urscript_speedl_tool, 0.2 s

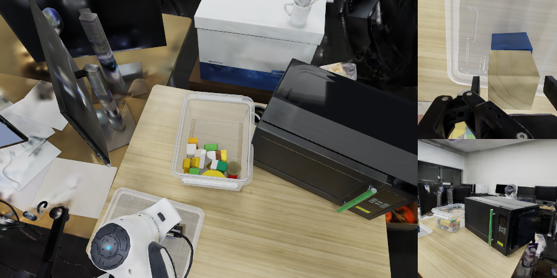R -124 791 153, 10 95 28, -99 7 12, 75. Camera 889, 0 88 48, 100 0 0

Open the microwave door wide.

speedl(in_tool([-0.034, -0.010, -0.103, 0.00, 0.00, 0.01]), a=5)
rq_move(36)
